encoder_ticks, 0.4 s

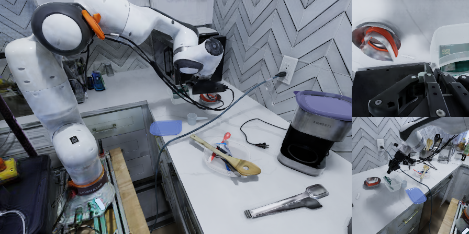R joints 14 -1 -10 -122 52 128 -99, 586 169 153, 21 63 -75, -95 32 0, 7. Camera 125 -547 544, 35 75 -56, 89 -45 -4
2210,2031,1935,661,2642,3500,922,7

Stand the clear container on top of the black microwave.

2210,2019,1934,649,2640,3500,923,0
